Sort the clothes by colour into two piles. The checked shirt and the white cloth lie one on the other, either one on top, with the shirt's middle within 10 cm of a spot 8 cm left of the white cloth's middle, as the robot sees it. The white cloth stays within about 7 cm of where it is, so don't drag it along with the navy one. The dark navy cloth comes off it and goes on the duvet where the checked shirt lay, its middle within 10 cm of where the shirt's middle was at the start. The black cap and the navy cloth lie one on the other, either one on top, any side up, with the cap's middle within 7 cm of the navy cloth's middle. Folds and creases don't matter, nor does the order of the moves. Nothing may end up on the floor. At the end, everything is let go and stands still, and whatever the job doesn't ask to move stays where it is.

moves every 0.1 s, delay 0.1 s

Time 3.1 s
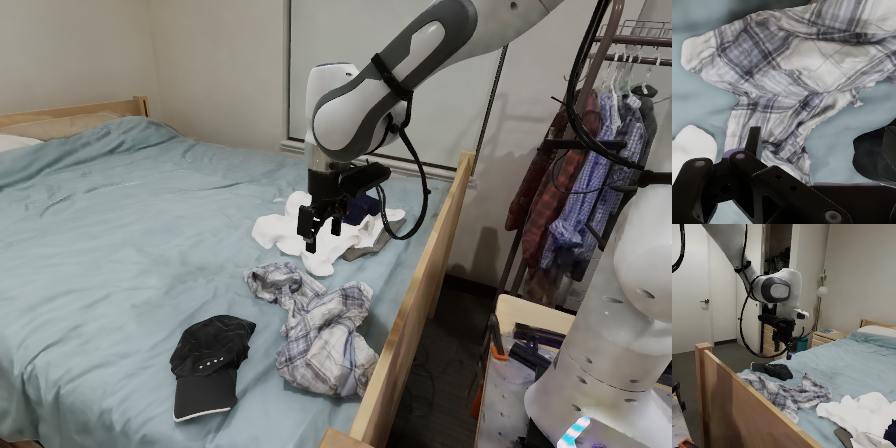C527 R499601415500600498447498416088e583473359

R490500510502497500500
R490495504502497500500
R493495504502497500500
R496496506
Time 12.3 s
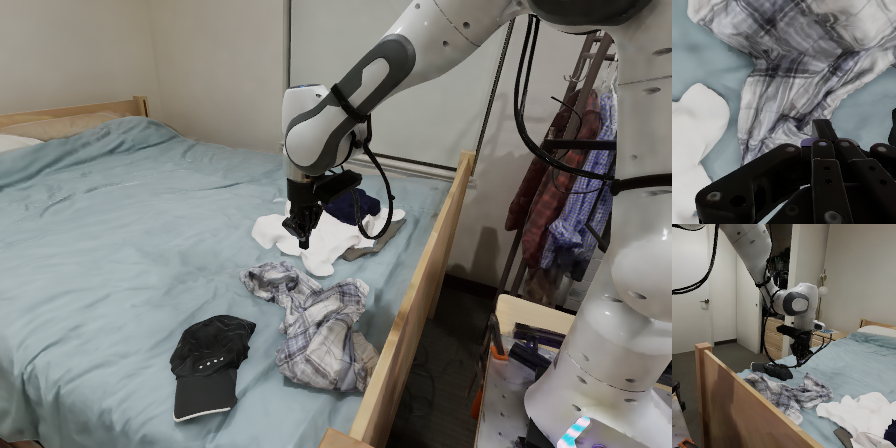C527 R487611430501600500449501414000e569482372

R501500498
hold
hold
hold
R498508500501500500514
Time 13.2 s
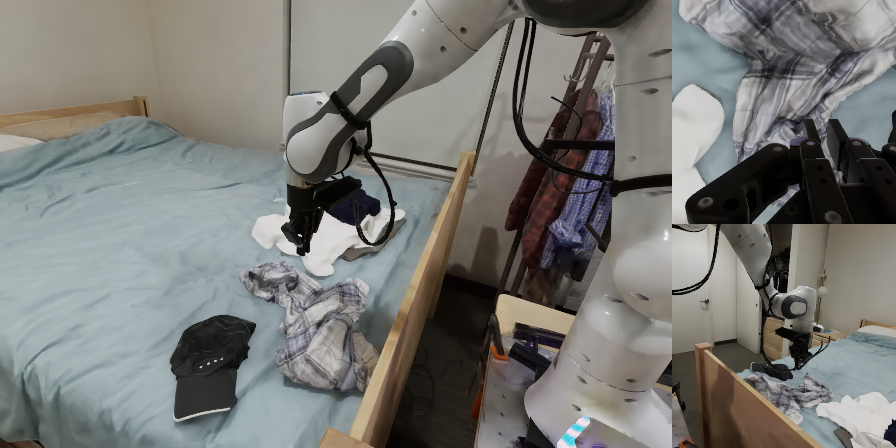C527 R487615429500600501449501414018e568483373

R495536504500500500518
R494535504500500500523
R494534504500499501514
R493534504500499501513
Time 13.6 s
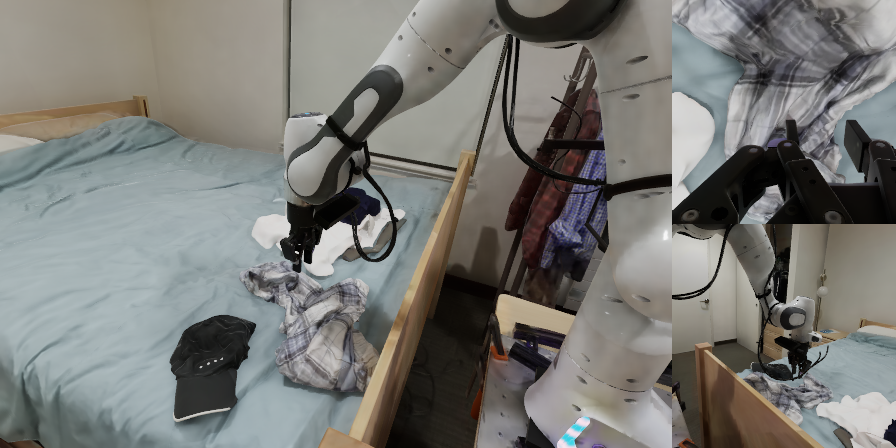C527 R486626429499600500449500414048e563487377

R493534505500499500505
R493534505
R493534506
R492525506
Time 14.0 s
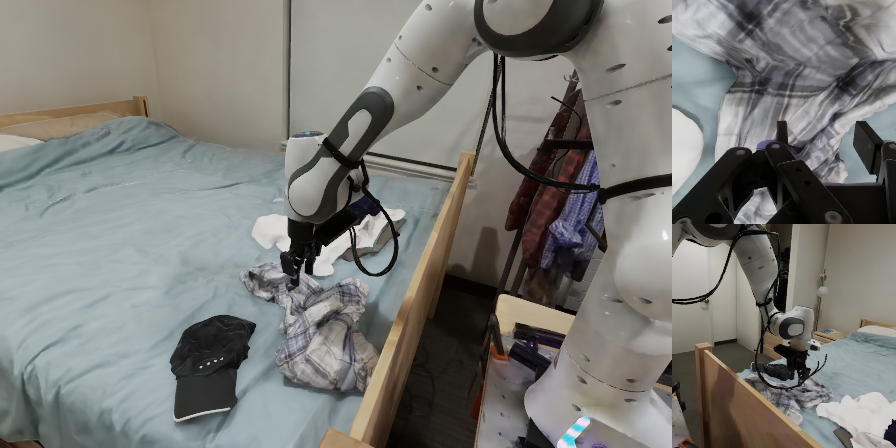C527 R486635428498600500449499414053e560491380

R492523506
R492521506
R493520506
R494516506
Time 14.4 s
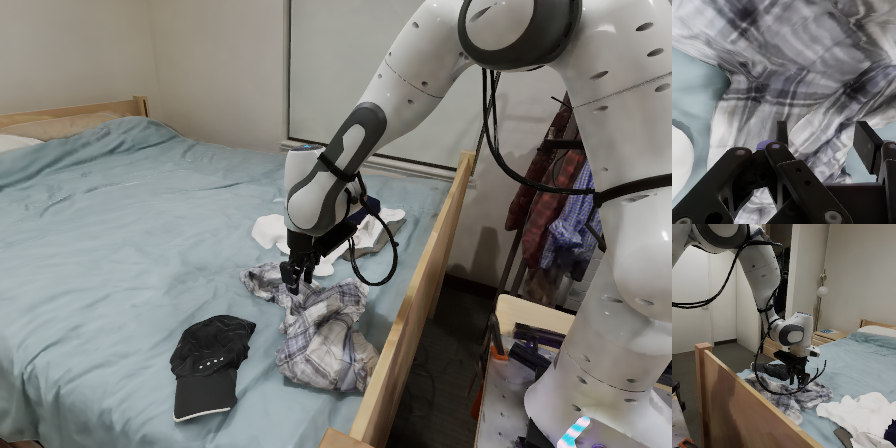C527 R486641428498600500449499414053e557495382

R494516506
R494515506
R494515506
R494517506
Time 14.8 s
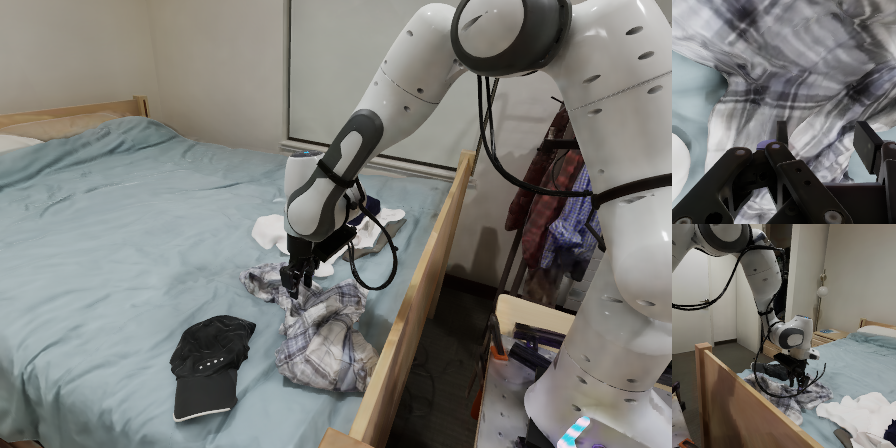C527 R486643428498600499449499414053e556496383

R494518506
R494519506
R494518506
R494516506501499499460
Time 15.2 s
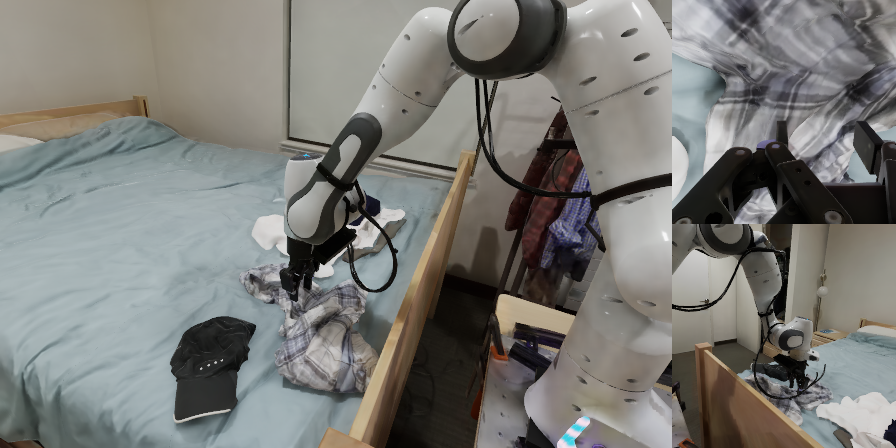C527 R486645428498600499449499414053e555497383

R494515506501499499460
R495515506501499499460
R495515504501499499460
R494516502501499499469
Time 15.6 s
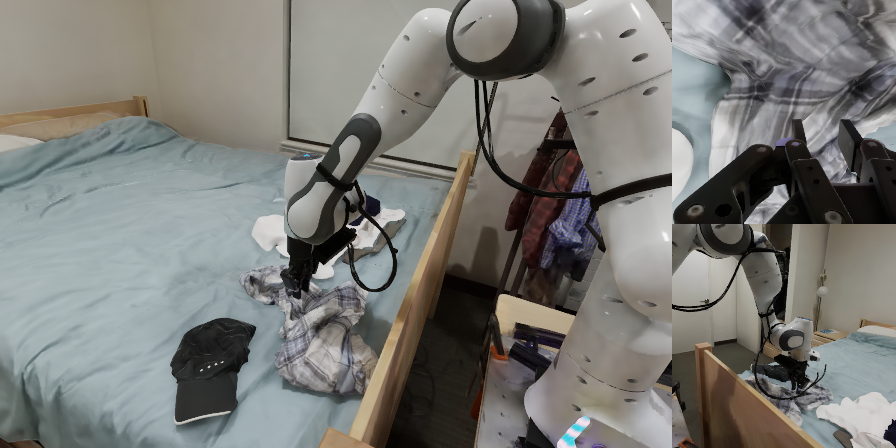C527 R486644429498600500449499414026e555497383

R494516501501499499479
R495517500501499499488
R495517500500499499489
R495517500500499499489
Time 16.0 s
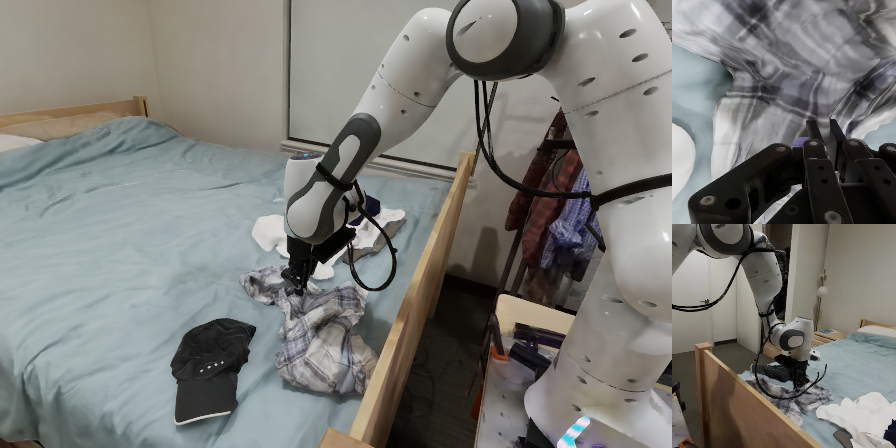C527 R486644430498600500449499414010e555497383

R495517500500499499490
R495517500
R495517500
R495517500
R495517500
R495517500
R495517500
R495517500
R495517500
R495517500
R495517500
R495517500
R495517500
R495517500
R495517500
R495517500
R495517500
R495517500
R495509500
R495501500
R496493499
R496486499
R496480499
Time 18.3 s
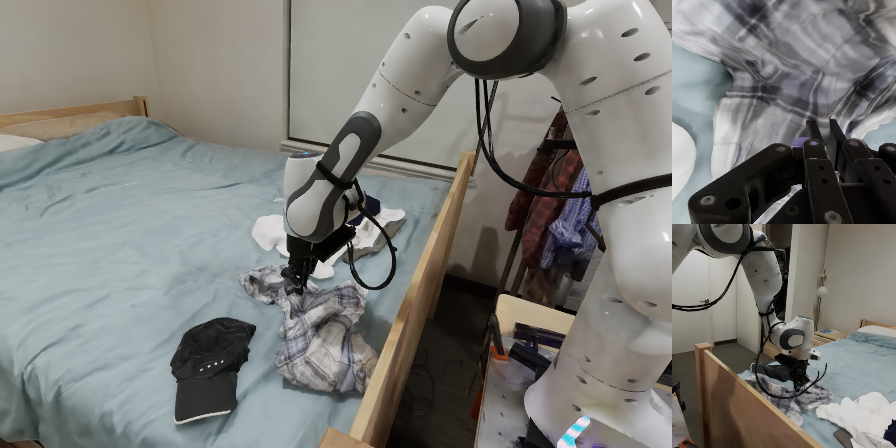C527 R486643430498600500449500414010e556497383

R497476499
R498472498
R500469497
R501461495
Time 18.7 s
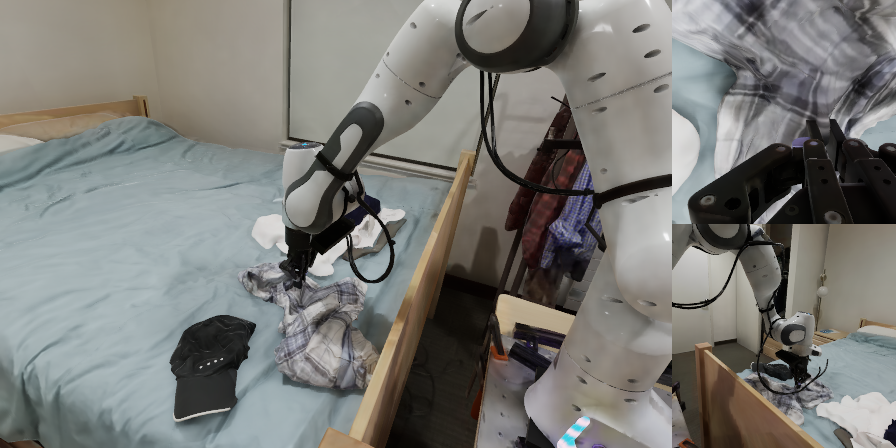C527 R485638431498600501449500414010e557494381

R503454494
R505447492
R507443491
R508440491
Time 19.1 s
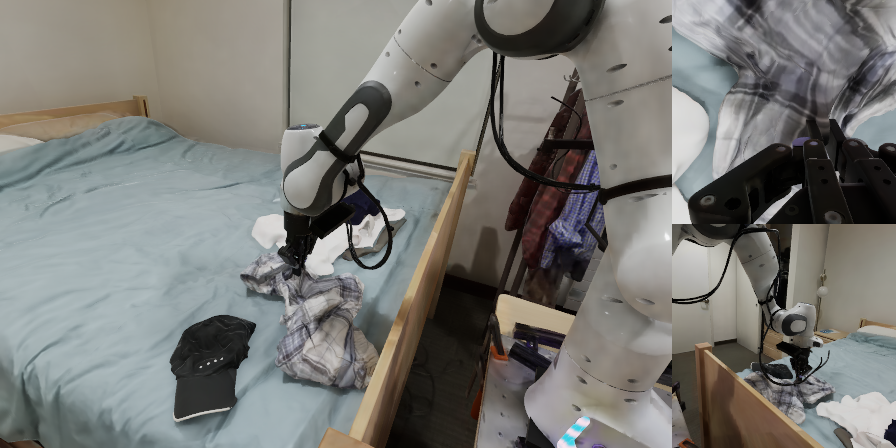C527 R484626431498600502450501414010e562488377

R509440490
R510440490
R510441490
R509456492
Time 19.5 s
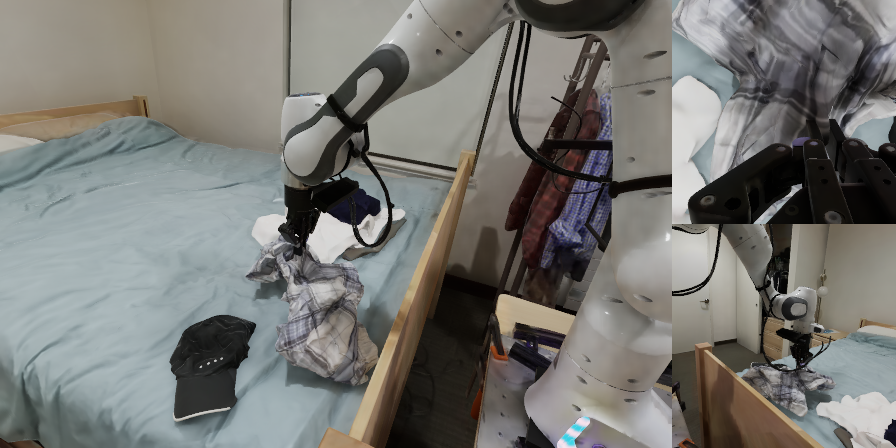C527 R485612430498600502450501414010e568483372

R508471493
R507485495
R506493496
R505495497
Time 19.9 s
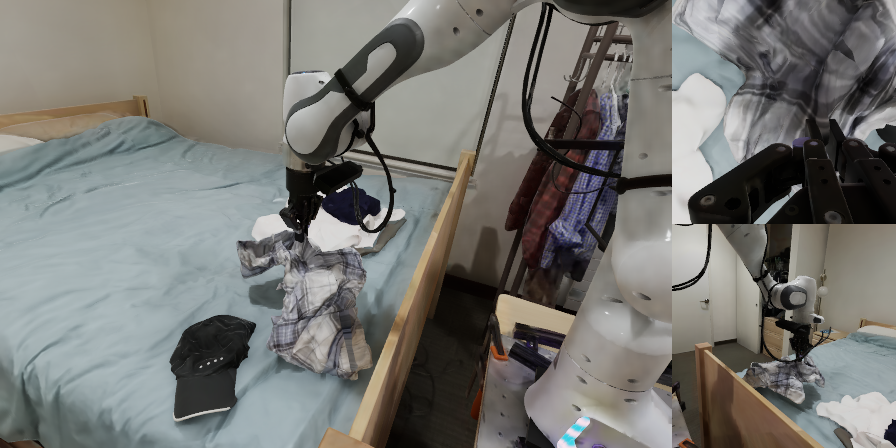C527 R486605428498600502450500414010e572479369

R504495498
R504494498
R503495499
R502496499
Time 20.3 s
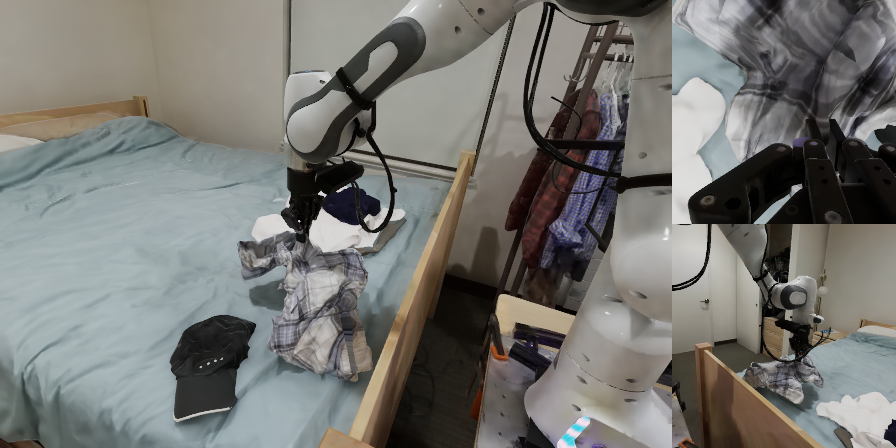C527 R487604428499600500450500414010e572479369

R501497500
R500499500
hold
hold
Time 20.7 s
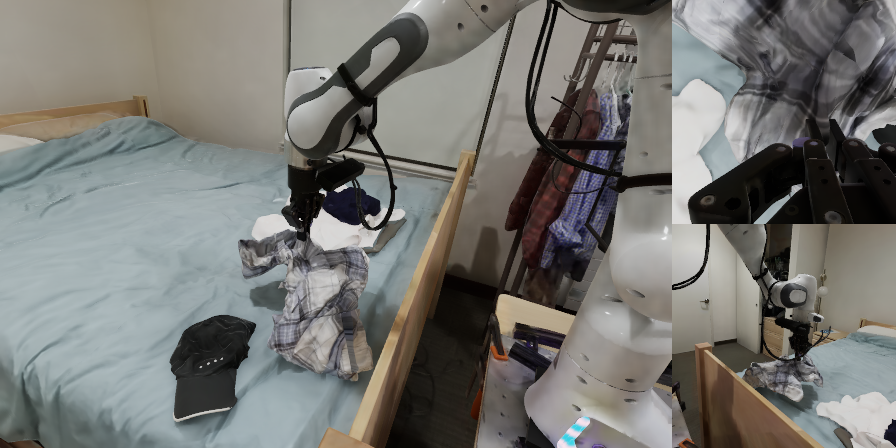C527 R487603427499600500450500414010e573479369

hold
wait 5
R500480502
R501458502
R503439508
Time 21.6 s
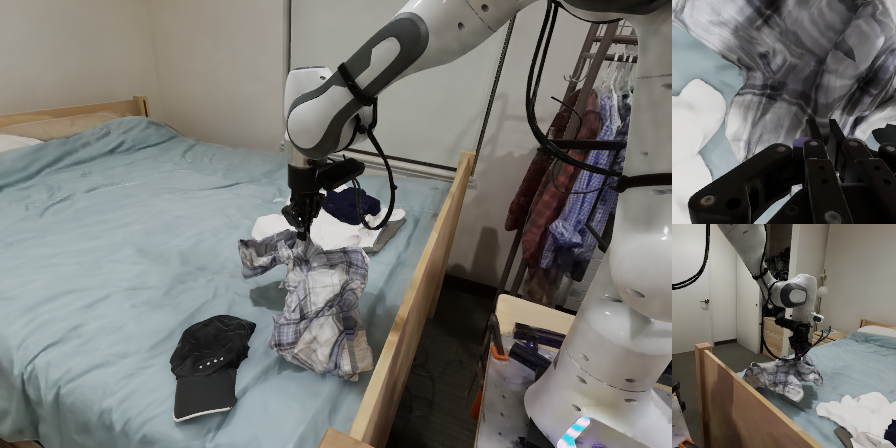C527 R487601427499600500450500414010e575478368

R503426513
R506426524501501502490
R508431532502502503490
R511444545504506505490
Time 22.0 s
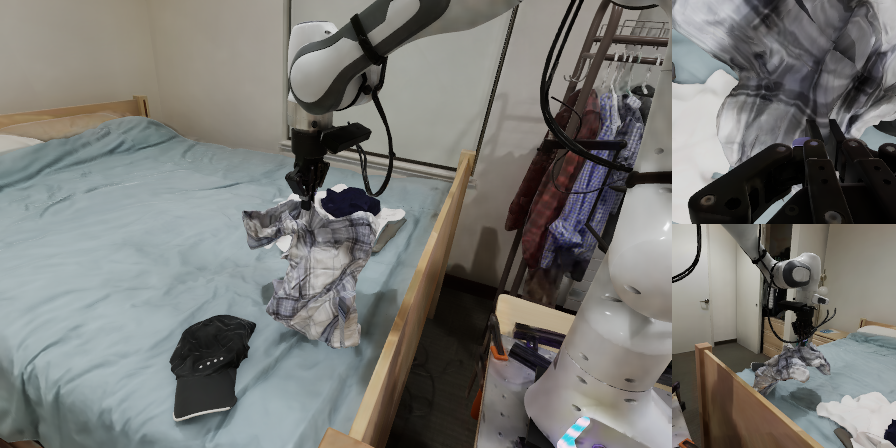C527 R489583431499600502450501414010e580474364

R512454554506509506490
R512468555506509506490
R510478553505508506490
R507484550505507505490
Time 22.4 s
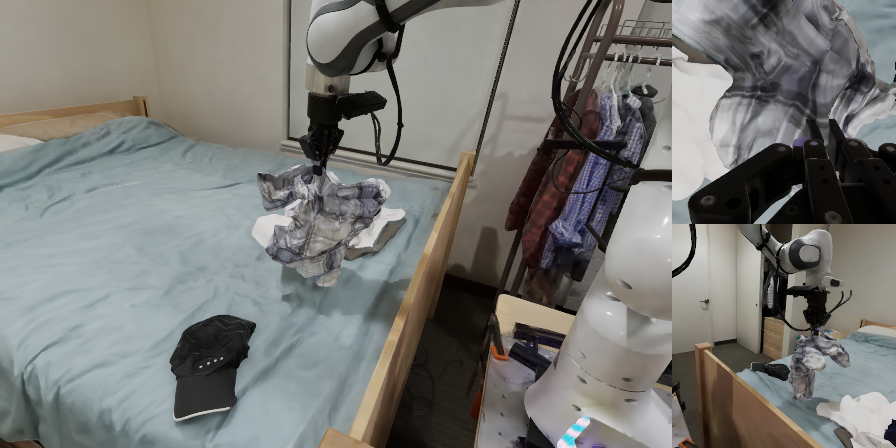C527 R495568448494599509442503419010e585473363

R503489551506507506490
R500492553506506506490
R498495556506506506490
R496501559506505505490
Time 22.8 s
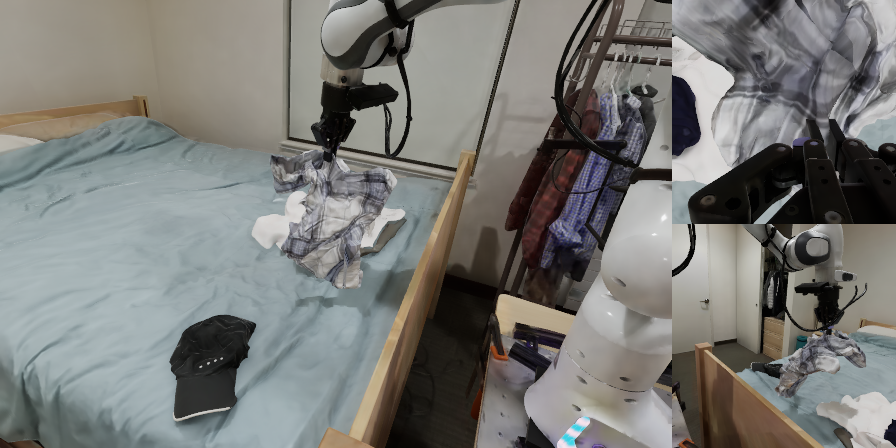C527 R499565458490599513437504423010e586473365

R494505560505505504490
R493508561505505504490
R491511561504504504490
R489514561504503503490
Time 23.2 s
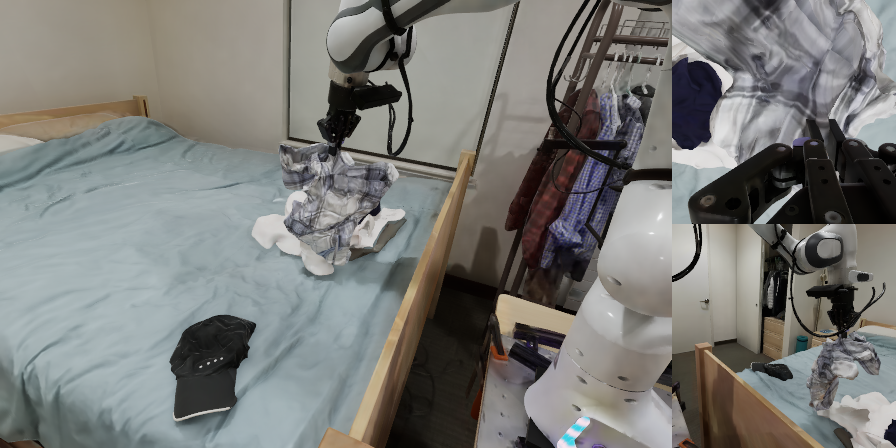C527 R502566474488597519432506427010e583476371

R487516560503502503490
R485519559503502504490
R483521559503502504490
R483522559503502504490
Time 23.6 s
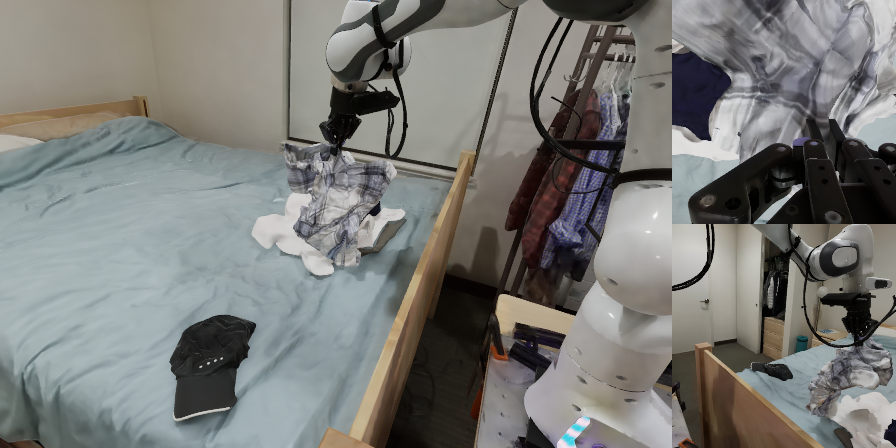C527 R502570486487597521430506428010e579480378

R483524559503502503490
R483525559503502503490
R482525559503502503490
R482529557503502504490
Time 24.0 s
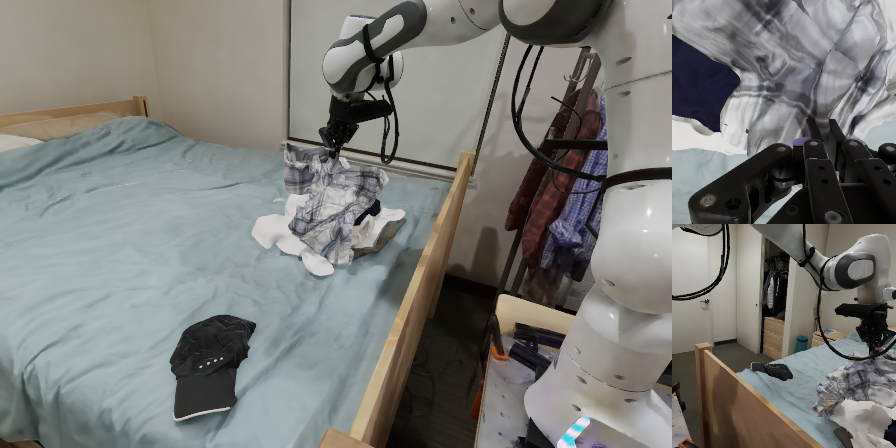C527 R501576499487596523429507430010e575487387

R483532556504502504490
R484534554504502504490
R484538550503502503490
R484541547503501503490
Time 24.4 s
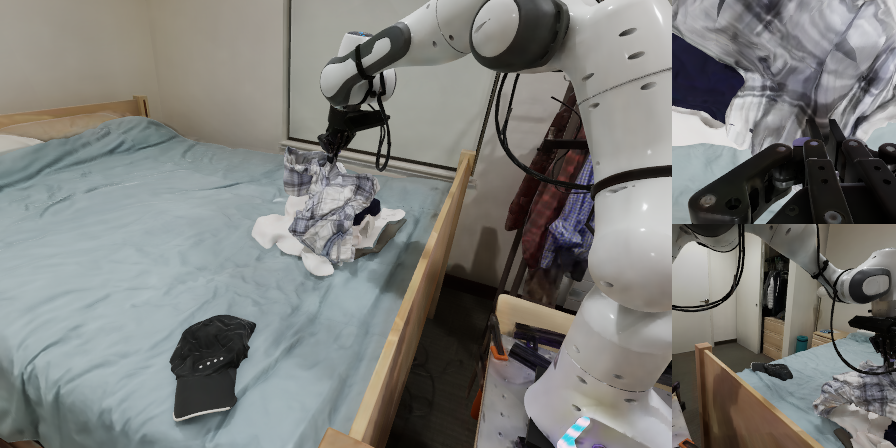C527 R500585513485596525427506432010e571497397

R485533538502500502490
R485536535502500502490
R485538533502500502490
R486530527502500502490
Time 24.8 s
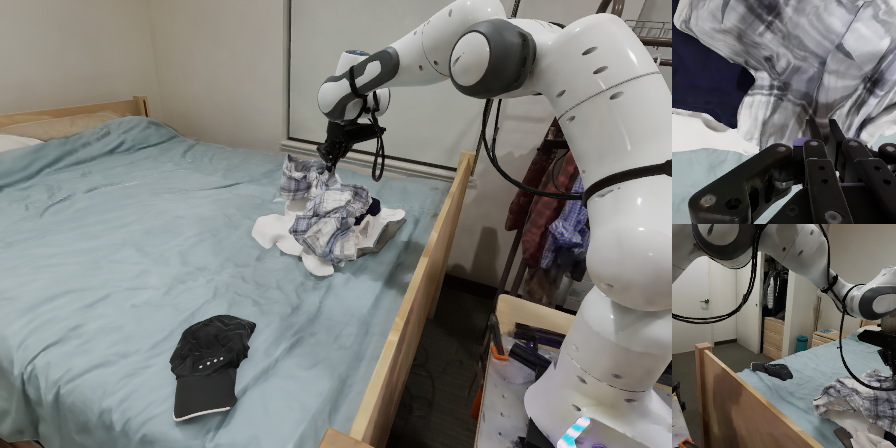C527 R499595520485596525426506433010e568506403

R487533525502500502490
R487533522502499502490
R487532521503499502490
R488526518503499502490
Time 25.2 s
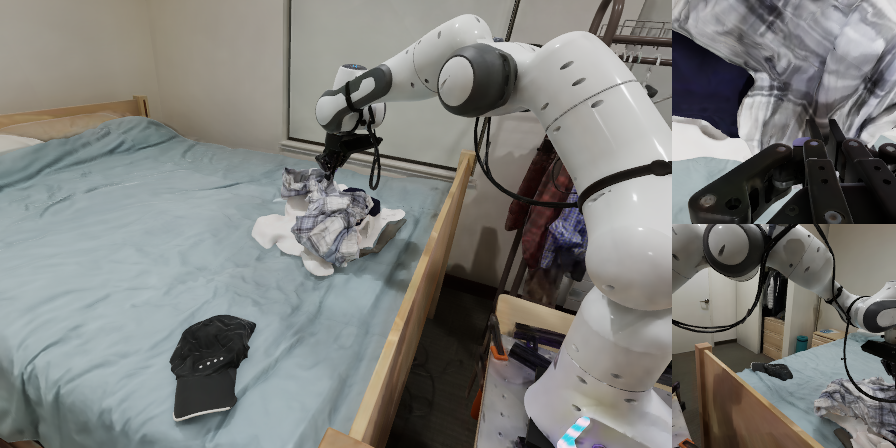C527 R498603524485596525426506433010e566513407

R490525517503499502490
R491523516503499502490
R492523515502499502490
R493523514502499502490
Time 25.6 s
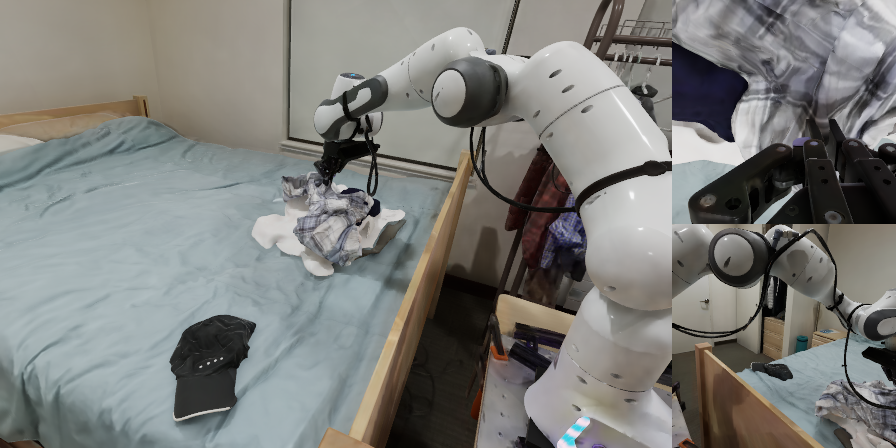C527 R497608525485595526426506433010e565517408

R493522514
R493522513502499502490
R494522513502499502490
R494523512502499501490
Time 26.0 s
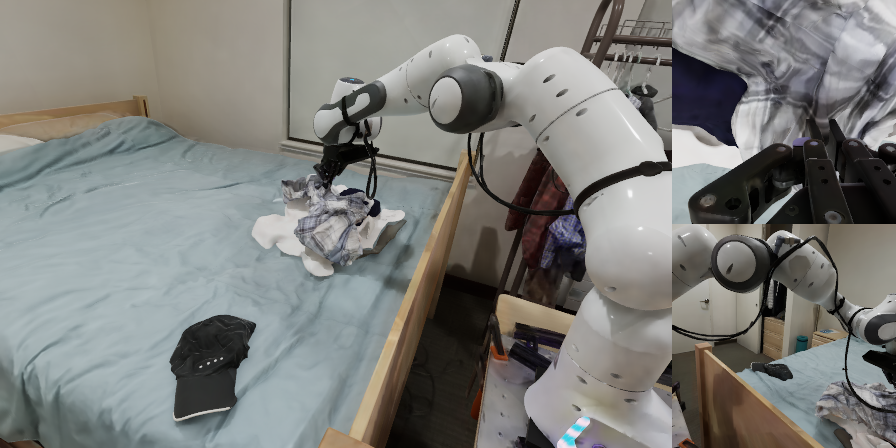C527 R497610526485596525425506434010e565520409

R494521512503499501490
R494519511503499501540
R495517510503499501540
R495515509502499501540
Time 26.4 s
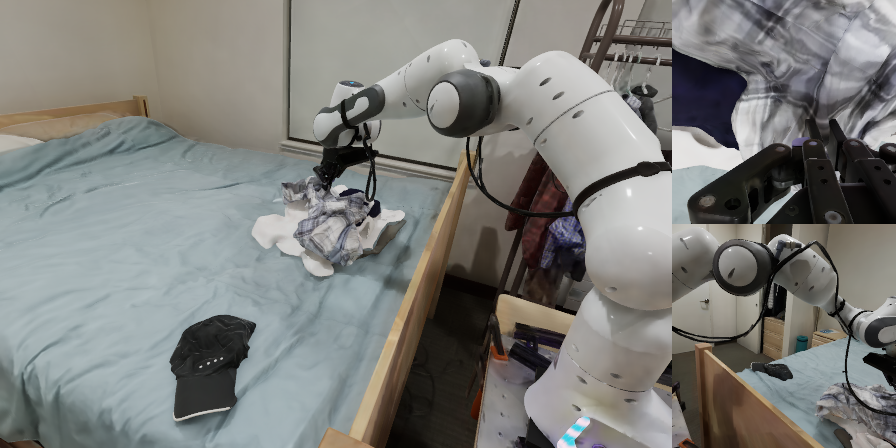C527 R497612527484595526425506434020e565522410

R495514508502499501533
R495512506501499501524
R495508504501499501515
R496503502500500501506
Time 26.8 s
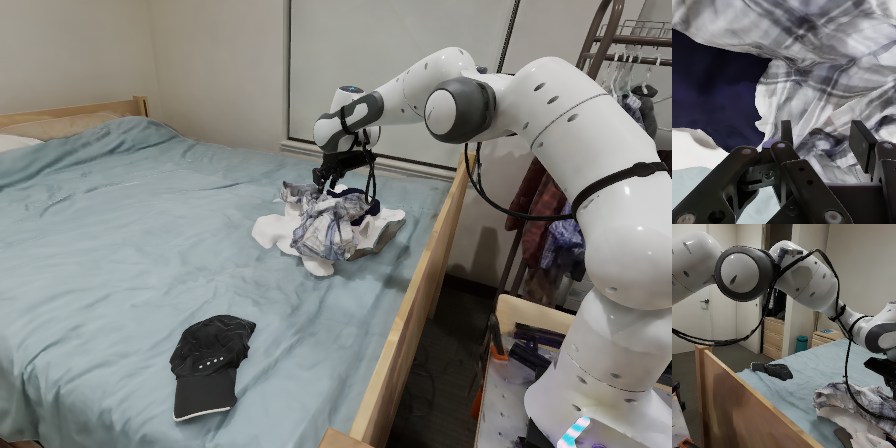C527 R497616529484595527426507433053e564525411

R497500500
R498498499
R499498498
R500499498
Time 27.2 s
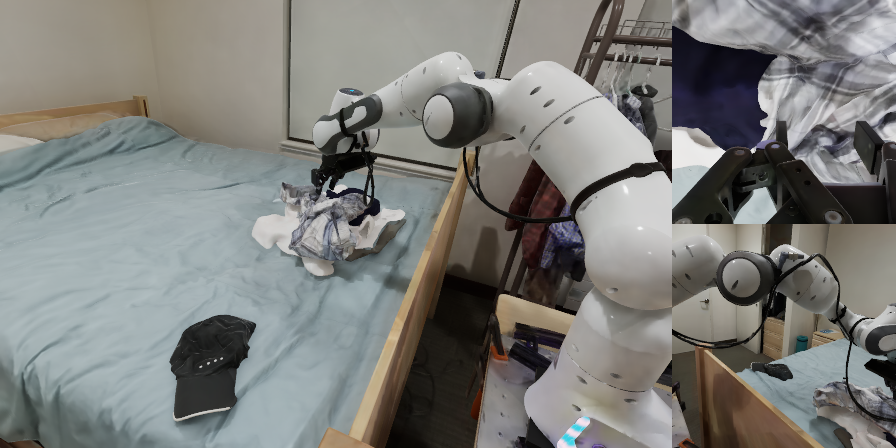C527 R496616530483595528426506433053e564526411

R500499497
R500500497
R501500497
R501500497
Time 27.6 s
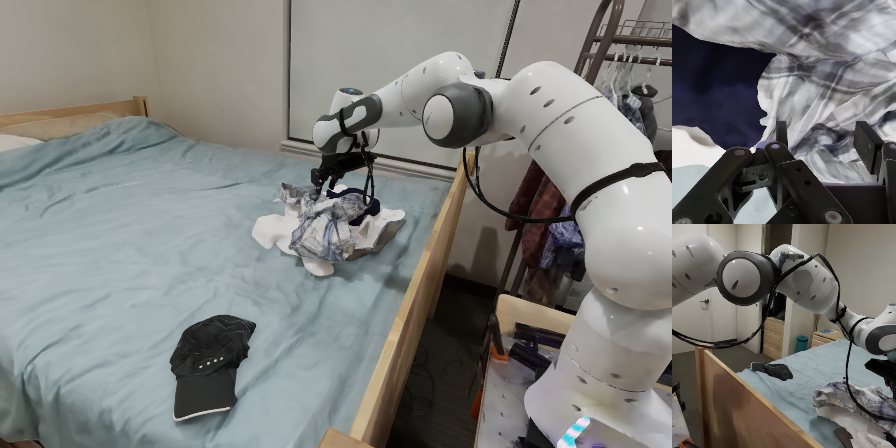C527 R496616530483595528426506433053e564526411

R501500498
R501500498
R502500498
R502500498
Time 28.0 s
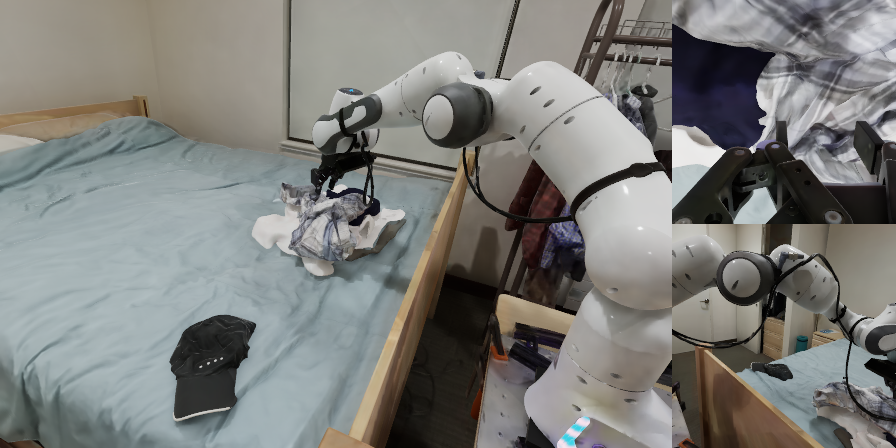C527 R495616530483595528426506433053e564526411

R502500498
R502500498
R502499498
R502499499
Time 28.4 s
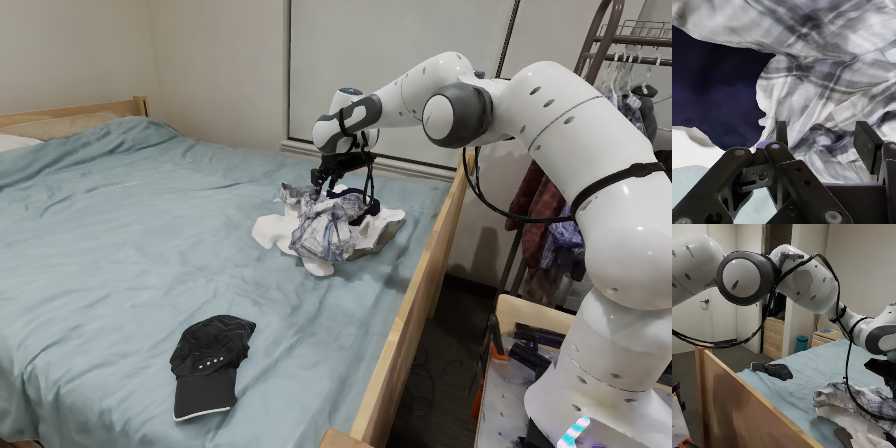C527 R495616530483595527426506433053e564526411

R501499499
R501499499
hold
hold
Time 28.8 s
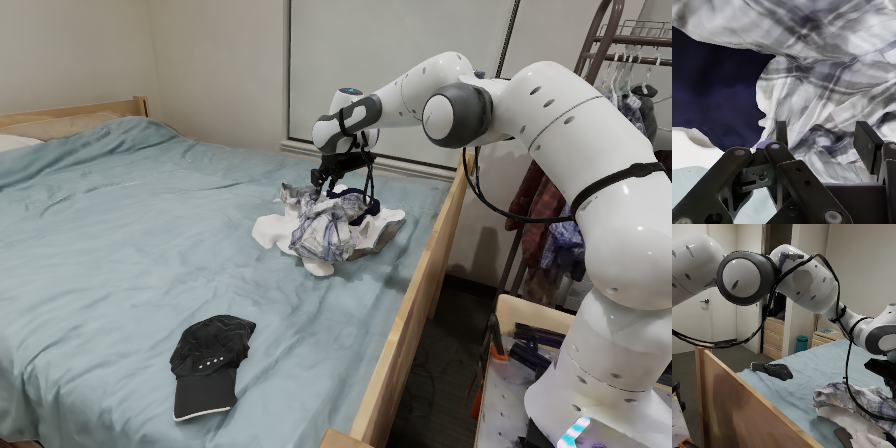C527 R495616530483595527426506433053e564526411

hold
R504476498
R506454497
R515437496
R523428495
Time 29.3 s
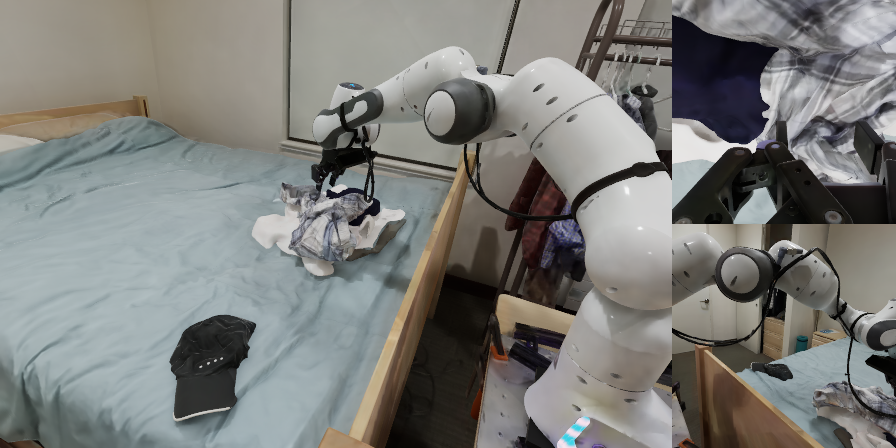C527 R496610530483595528426506433053e565523410

R534442496502505502500
R542459498504510505500
R535481497504509505500
R537495498505512507500
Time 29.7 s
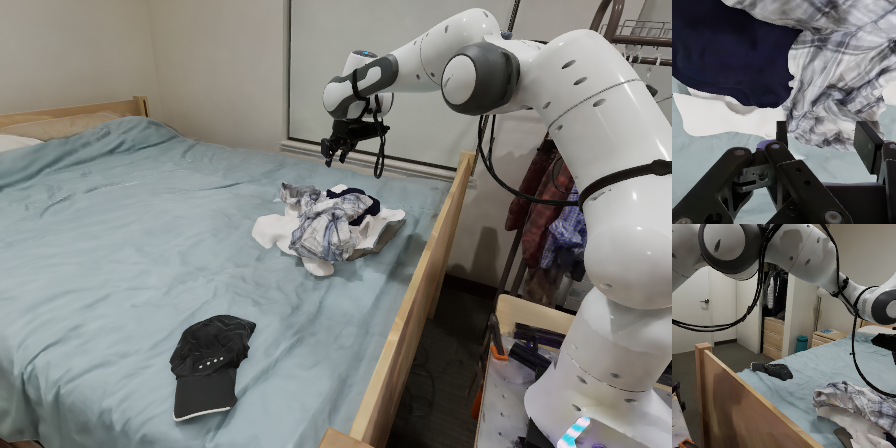C527 R506590531483593531422506438053e570509406

R537501499506513507500
R537502500507514508500
R527501498505510506500
R523499497504509506500
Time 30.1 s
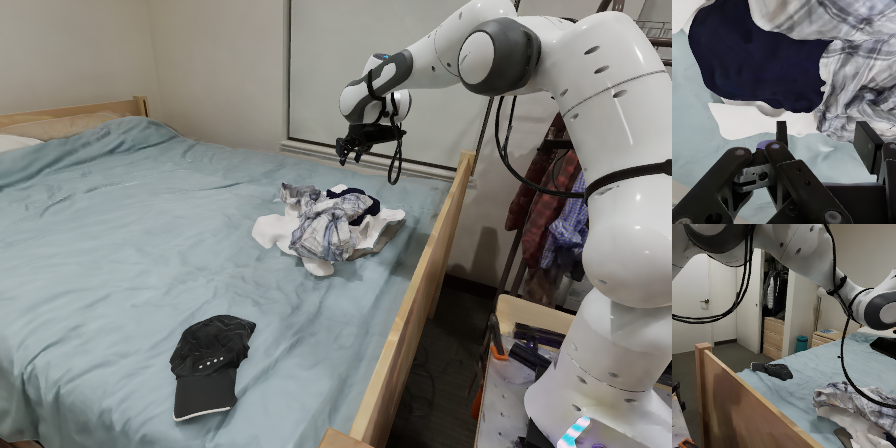C527 R516591532482591537416505446053e573503403

R518497498504508505500
R516496500504508505500
R514496501504507505500
R511497501504506504500
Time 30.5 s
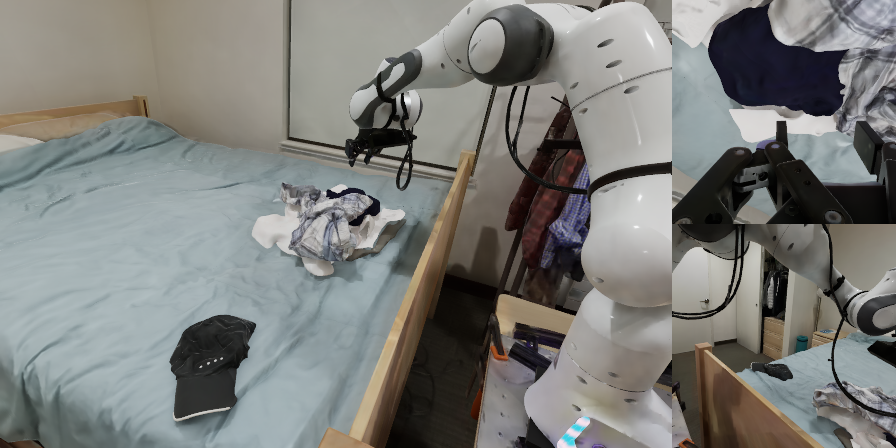C527 R523591532481589541412503453053e576499401

R509497501504505504500
R507497502504505504500
R506497502503505504500
R506497502503504503500
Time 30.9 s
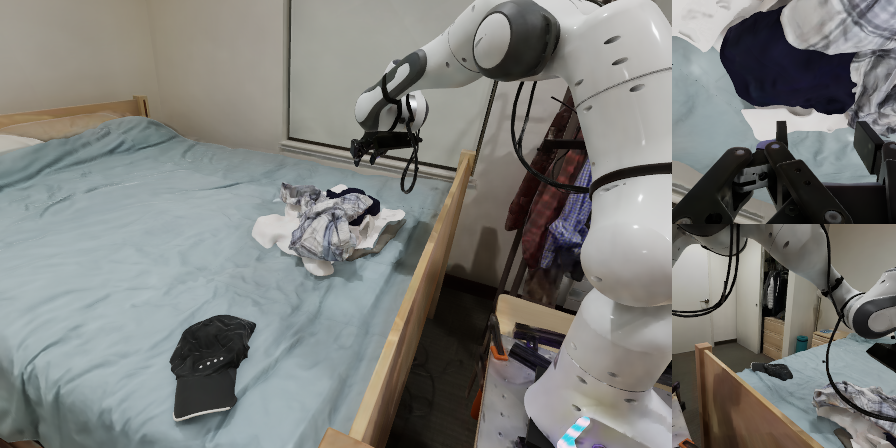C527 R527591532481588544410502456053e577497400

R505497502503504503500
R502497502503503503500
R499497502503502503500
R497497502502501502500
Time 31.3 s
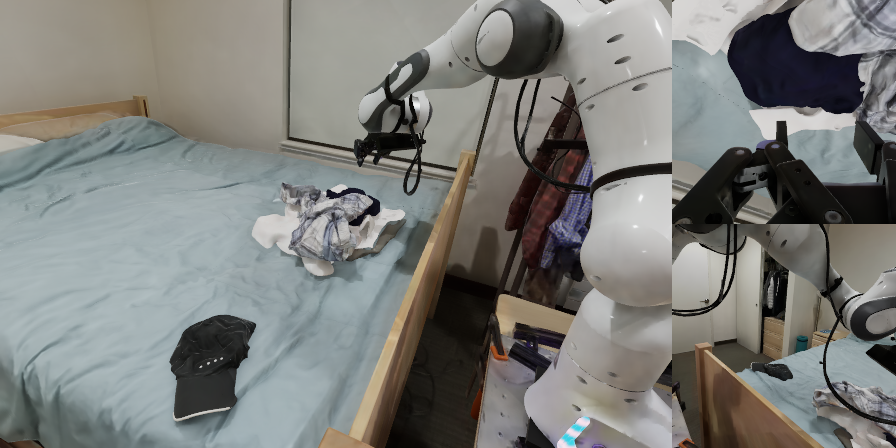C527 R529591532481587545409502459053e578496400

R496497502502501502500
R495497502502501502500
R495497502502501502500
R495498501
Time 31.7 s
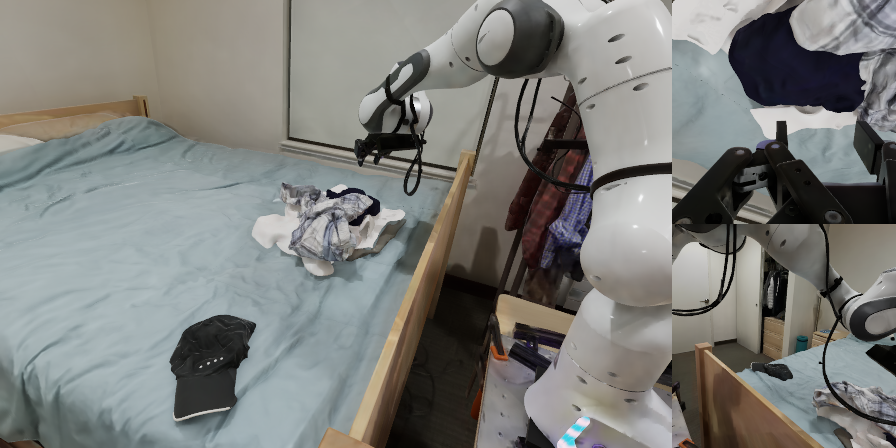C527 R529590533481587546409502460053e578496400

R496499500
R497500500
hold
hold
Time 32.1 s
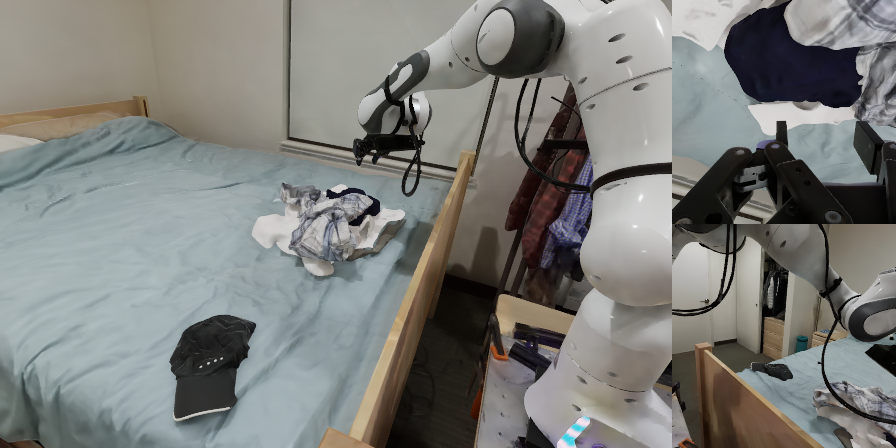C527 R528590533480586547408501460053e578496400

hold
hold
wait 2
R496514504499501499500
R493528508497502499500
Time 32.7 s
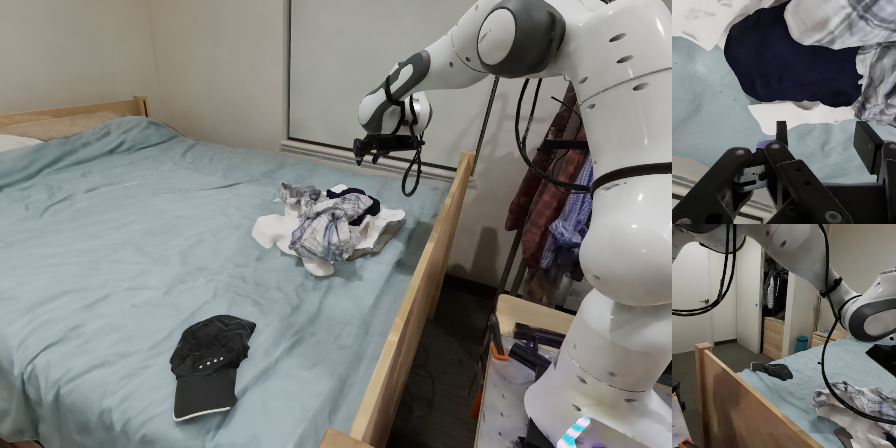C527 R528590533480586547408500460053e578497401

R490538511496503500500
R487548516495504500500
R484552522495504500500
R483550524495504500500
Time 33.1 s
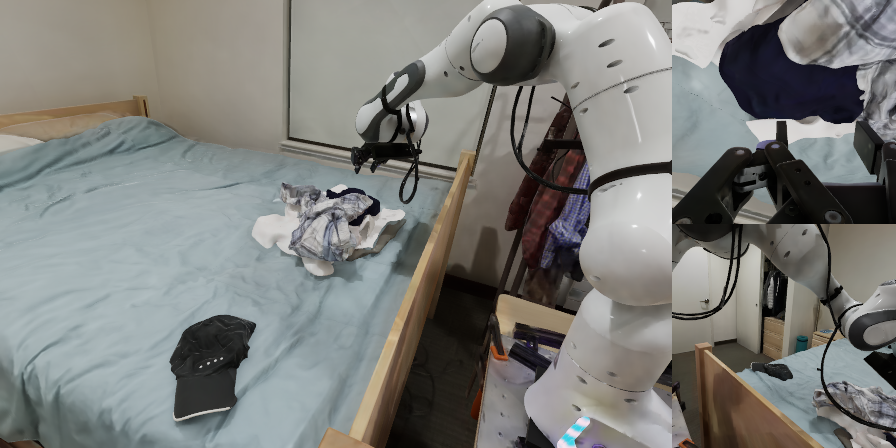C527 R527601533481588544407498463053e576502404

R482550526495504500495
R481550527494505500495
R483540524495504500500
R484536524497502500500
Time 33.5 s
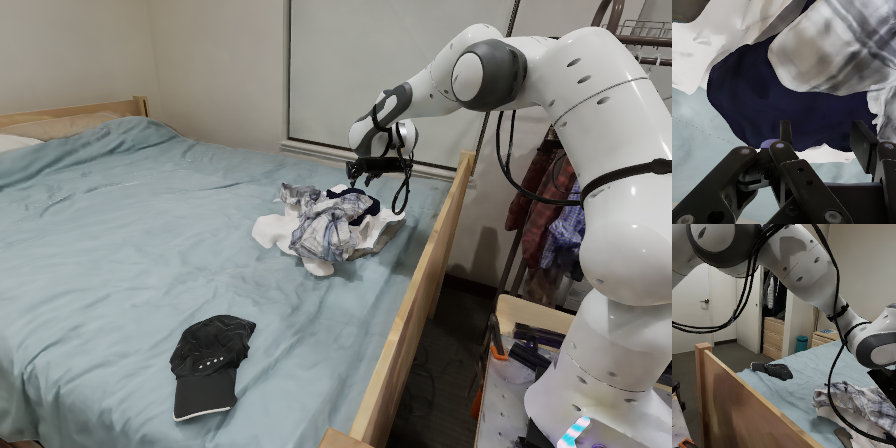C527 R524614537483590539405496468048e573512410

R486533523
R489525519
R490524518
R491523516
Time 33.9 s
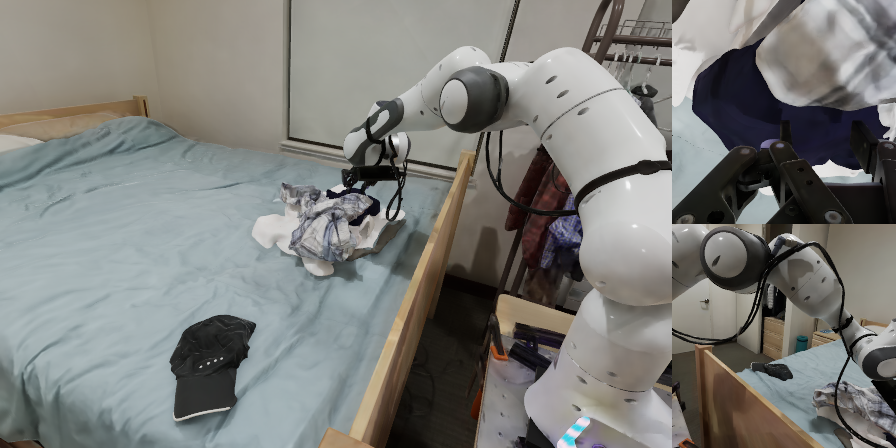C527 R522621540483591539405496468048e571521413

R491522516
R492518513
R492517512
R492516511
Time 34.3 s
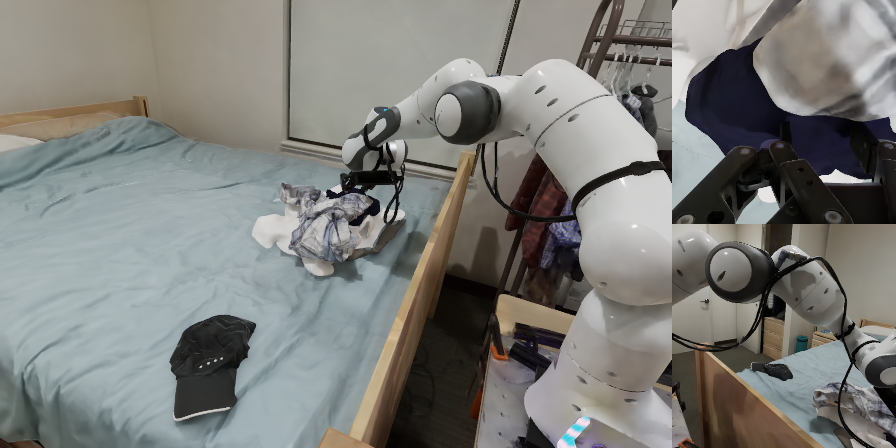C527 R521624543483590539405496469048e571526415

R492517510
R491518509
R491519509
R491520509
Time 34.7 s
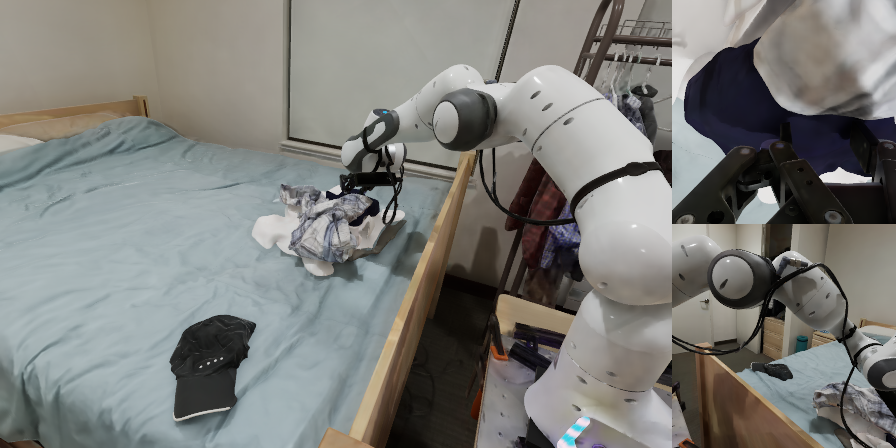C527 R521626544483590539405496469048e571528416

R492519507
R493517506499500499460
R494516505499500499460
R495515503499500499460
